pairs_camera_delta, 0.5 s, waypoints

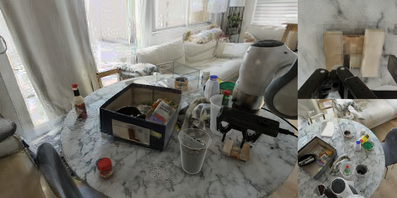R 289 148 649, -1 84 55, -87 -28 41, 55. Camera 491, -3 -89 -46

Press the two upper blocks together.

position x=+20 y=+15 z=-1 rotation rx=-2.0 ry=+1.0 rz=-4.8 grip=+34
